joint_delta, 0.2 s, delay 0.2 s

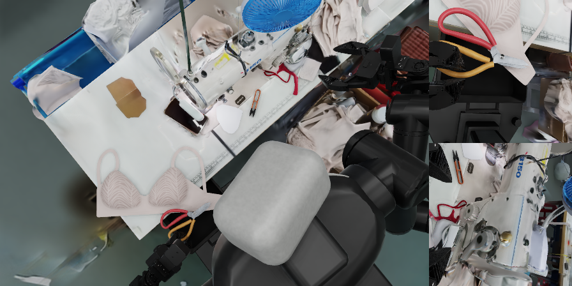R joints 31 -7 -60 -140 -2 43 77, 271 -445 193, 77 29 -57, 36 -93 1, 92. L joints 87 61 30 -152 -1 25 -34, 115 202 48, 9 -51 -85, -99 -14 -2, 11. Camera 156 56 1075, 14 -11 -99, -61 -79 0

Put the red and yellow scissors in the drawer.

L512574382563433451575489
